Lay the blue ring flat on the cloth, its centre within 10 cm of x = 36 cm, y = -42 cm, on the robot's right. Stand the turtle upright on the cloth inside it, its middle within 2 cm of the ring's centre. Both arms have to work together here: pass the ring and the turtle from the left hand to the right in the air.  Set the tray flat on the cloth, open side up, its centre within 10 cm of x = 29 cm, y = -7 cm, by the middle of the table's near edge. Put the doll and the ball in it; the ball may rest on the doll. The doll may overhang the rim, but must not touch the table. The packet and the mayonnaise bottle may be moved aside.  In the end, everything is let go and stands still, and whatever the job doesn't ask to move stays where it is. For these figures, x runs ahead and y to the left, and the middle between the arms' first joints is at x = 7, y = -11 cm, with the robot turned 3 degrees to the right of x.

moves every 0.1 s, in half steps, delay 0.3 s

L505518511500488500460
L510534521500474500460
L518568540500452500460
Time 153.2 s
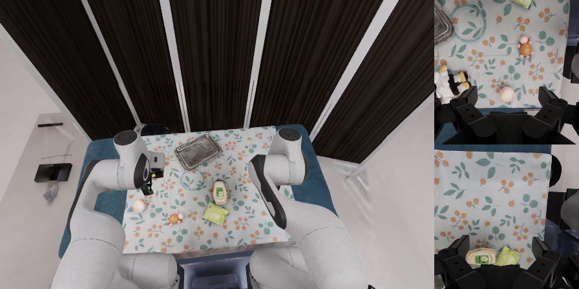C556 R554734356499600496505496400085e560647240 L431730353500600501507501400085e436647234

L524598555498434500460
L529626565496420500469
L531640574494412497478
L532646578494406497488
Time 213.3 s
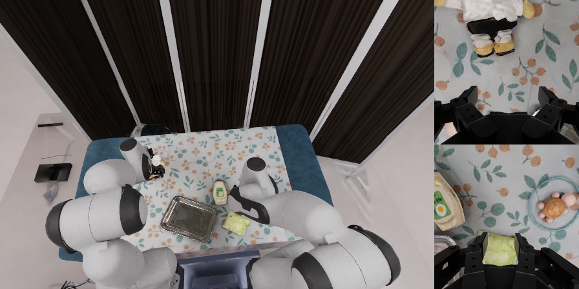C556 R538771354498600498595501470038e566640263 L414778386504600505596495529085e429643293

R583470535502504496500 L473544525486488503500
R554482524502504496500 L483544504486496501500
R536492518502504496500 L489544487486502501500
R531494513502506496500 L490542479486506499500
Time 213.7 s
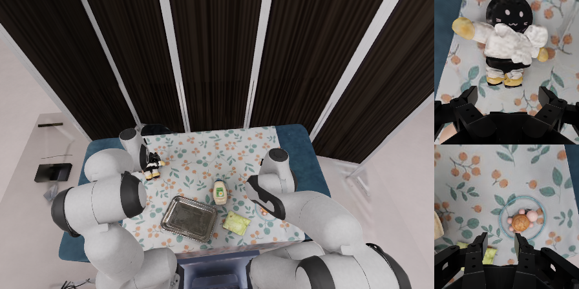C556 R555764359499600499596501470038e568641258 L407778398499600506588497547085e426646302

R531496513502506496500 L490540477486506499500
R531496513502506496500 L490538477486508499500
R527496513502506496500 L492534481488508499500
R519496510 L495526489492508499500
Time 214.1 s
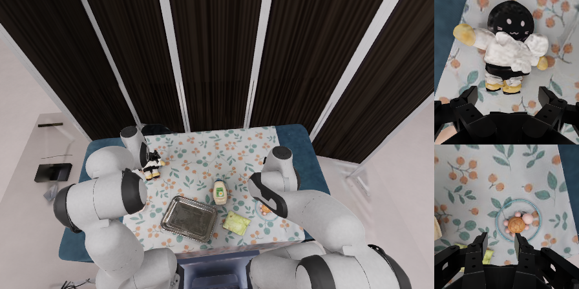C556 R556764360499600499596500471038e568641258 L407780399499600504587499549085e426647305

R509500507 L496514496496506500500
R502502504
R498504502 L500494502
R496504502 L500492500
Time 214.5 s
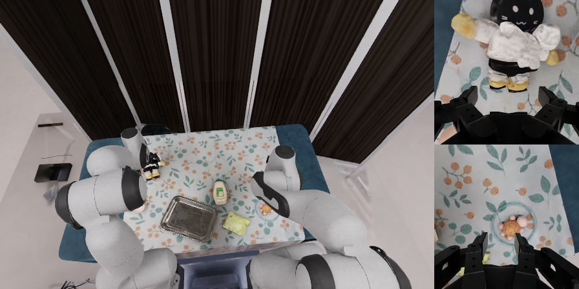C556 R560763361500600500595500469038e568641258 L406784397500600500589500546085e425648307

R496502502 L500494498
R496502502 L500496496
R496500502 L500496496
R496500502 L500496496
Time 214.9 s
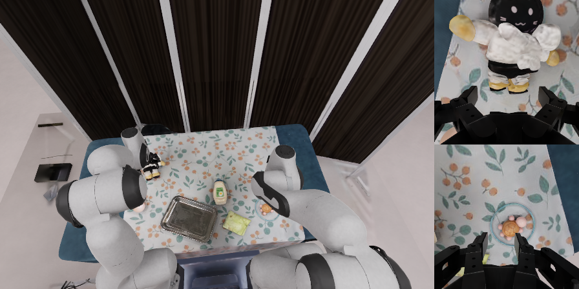C556 R560763361501600500595499468038e567641258 L406784397500600500589501545085e425649307

R496500502 L500496496
R496500502 L500496496
R496500502 L500496496
L500496496
L501498494
L501498494
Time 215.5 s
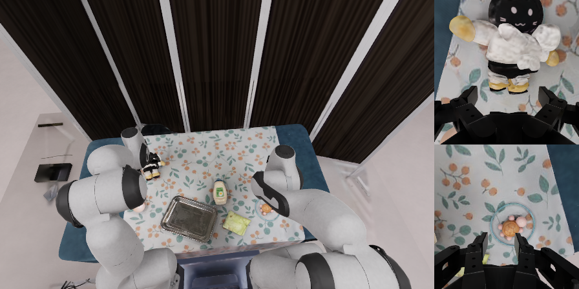C556 R559763361501600500595499468038e567641259 L406784397500600500589500545085e425649307

L501500494
L500500496
hold
hold
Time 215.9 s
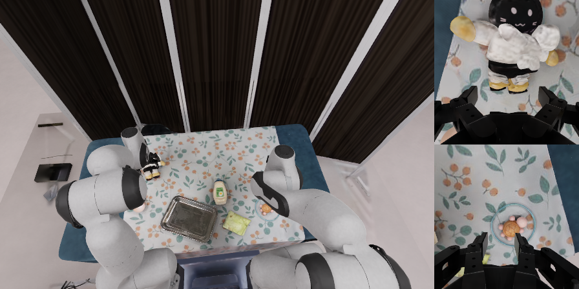C556 R559763361501600500595499468038e567641259 L406783397499600500589500545085e425648307

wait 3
L502520502
L504538504
L504562504
L503580510
L503584514
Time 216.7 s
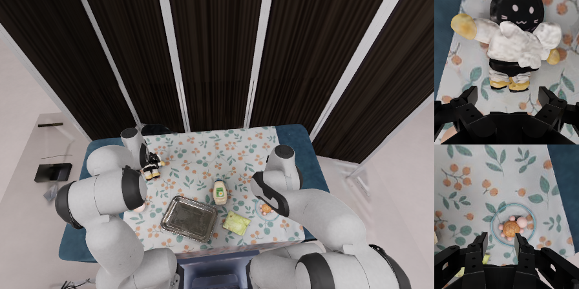C556 R559763361501600500595499468038e567641259 L406784396500600499589501546085e425649307

L500580516
L500566518
L498554520
L498536522
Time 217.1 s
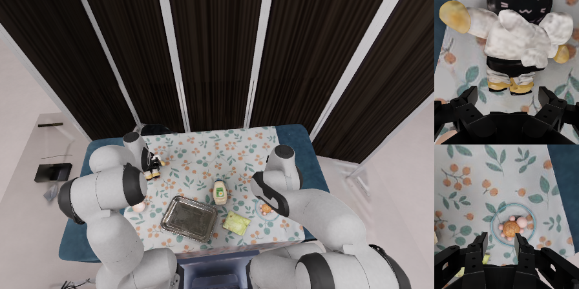C556 R559763361501600500595499468038e567641259 L406793395500600498589501546085e424651311

L498526524
L498518524
L498516524
L498516524
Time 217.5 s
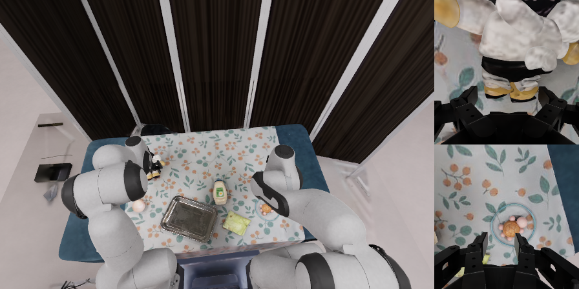C556 R559763361501600500595499468038e567641259 L407797394500600498589500546085e423653314

L498516524
L498516520
L499512514
L499508508
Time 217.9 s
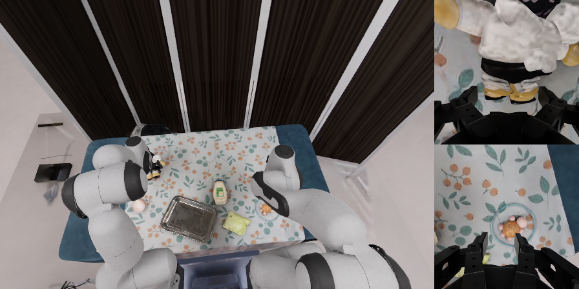C556 R559763361501600500595499468038e567641259 L406798395500600499589500545085e423654315

L500502504
hold
L498496498
L498496498
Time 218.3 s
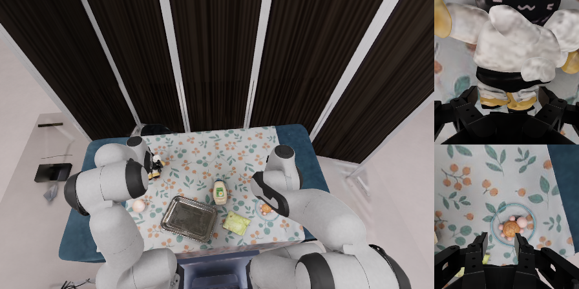C556 R559763361501600500595499468038e567641259 L406800397500600500589500545085e423655317

L500496496
L500496496
L502496496
L502496496
L502496496
L500496496
L500496496
L500496496
L500496496
L500496496
L500498496
L500498496
L500500496
L500500496
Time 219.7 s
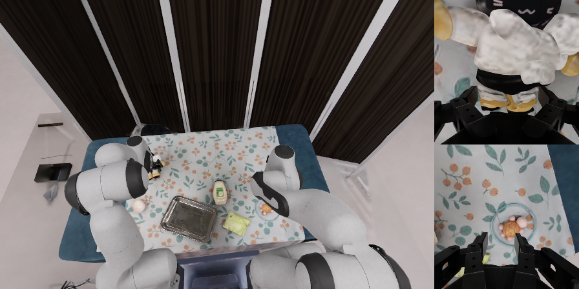C556 R559763361501600500595499468038e567641259 L406799398499600500589500546085e423655317

hold
hold
hold
hold
hold
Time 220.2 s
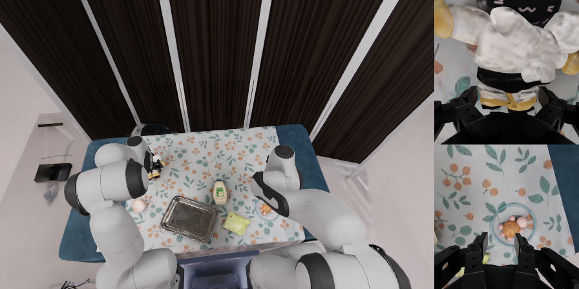C556 R559763361501600500595499468038e567641259 L406799397499600500589500546085e423655317

L500500502500500500460
L500500502500500500460
L500500502500500500460
L500500502500500500460
L500504500500500500460
L500504500500500500460
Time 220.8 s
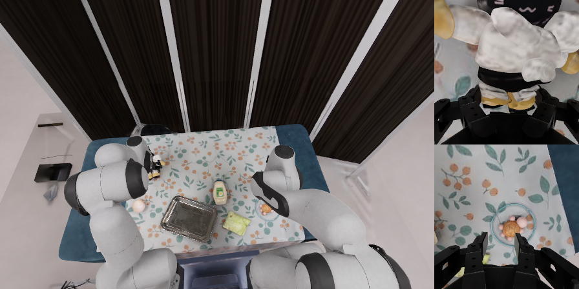C556 R559763361501600500595499468038e567641259 L406799398499600500589500546066e423655317

L502478498500502500460
L504454496500506500490
L523436476500532500490
L543424458500558500490
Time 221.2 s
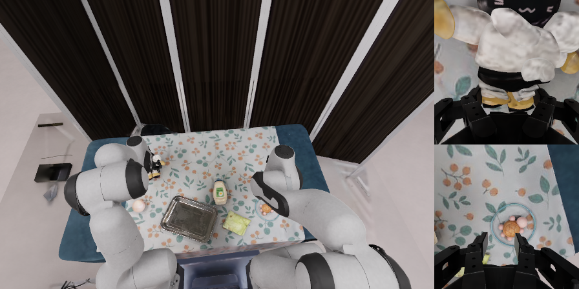C556 R559763361501600500595499468038e567641259 L406799398499600500589500546067e423654316

L561436438498582500490
L570452425498594500490
L571468419498598500490
L567478418500600498490
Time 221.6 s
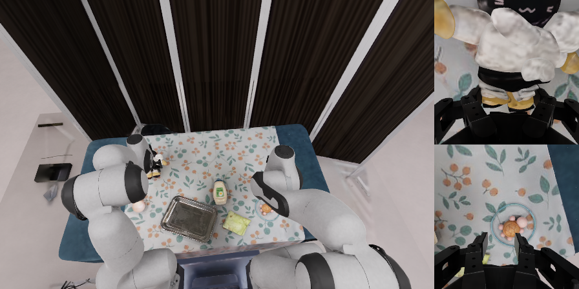C556 R559763361501600500595499468038e567641259 L410792395499600500597501526067e425651311

L563480420500602498490
L560480424502602498490
L562478430504602498490
L563478432506602497490
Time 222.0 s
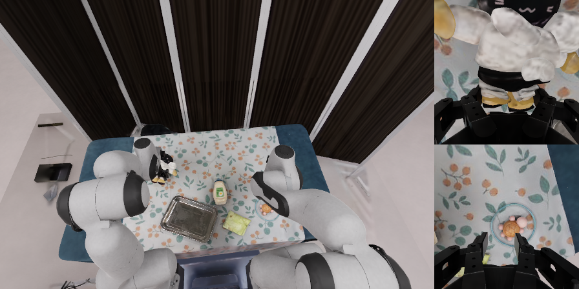C556 R559763361501600500595499468038e567641259 L422789383500600498597500477067e429645301

L565478432506602497490
L567478433506600497490
L569478433506600497490
L573478435506600497490
